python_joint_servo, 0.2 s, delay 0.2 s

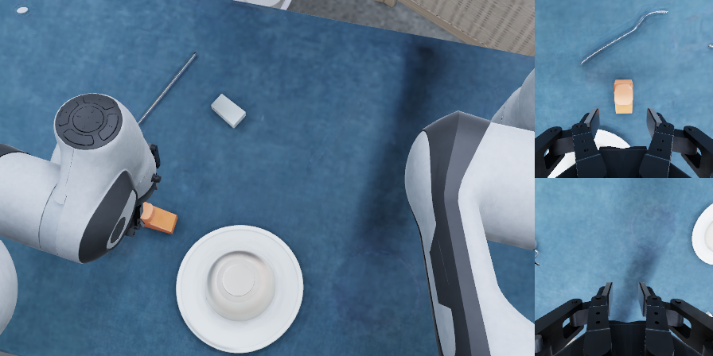R joints -8 -3 12 -120 1 117 118, 532 -205 307, 0 0 -100, -36 93 0, 30. L joints 15 -2 -17 -152 -1 149 -137, 424 235 119, -1 1 -100, 100 1 -1, 54. Camera 233 -22 1090, 28 9 -96, 30 -95 0
right.servo_j([-0.135, -0.047, 0.214, -2.094, 0.017, 2.043, 2.063])
right.gripper.move(0.030)
left.servo_j([0.255, -0.038, -0.289, -2.644, -0.014, 2.603, -2.396])
left.gripper.move(0.054)

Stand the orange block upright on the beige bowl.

left.servo_j([0.261, 0.135, -0.265, -2.642, 0.110, 2.766, -2.496])
